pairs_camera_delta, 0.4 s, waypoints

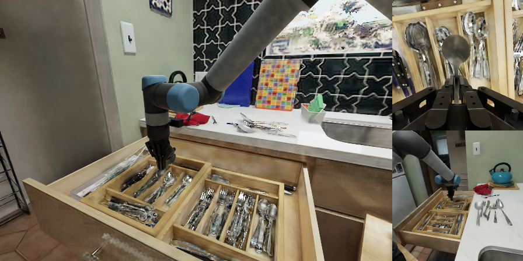R -124 121 637, 1 95 33, 82 18 -54, 6. Camera 261, 0 -94 -33

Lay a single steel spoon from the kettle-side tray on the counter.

position x=+70 y=-147 z=+43 rotation rx=+0.0 ry=+0.1 rz=+0.0 grip=-6
